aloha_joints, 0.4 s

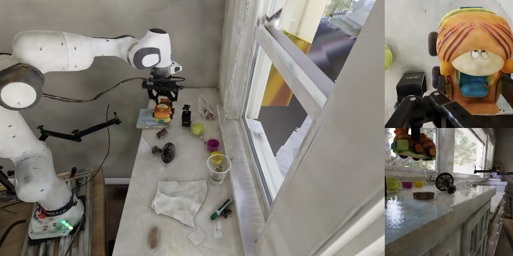R joints 12 -1 11 -108 1 108 -42, 516 217 167, -1 1 -100, -90 43 2, 65. Camera 375 -617 753, 24 71 -66, 95 -32 0
[0.208, -0.019, 0.185, -1.881, 0.017, 1.878, -0.726, 0.74]

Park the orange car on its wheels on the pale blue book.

[0.260, 0.033, 0.239, -1.864, -0.008, 1.911, -0.690, 0.28]
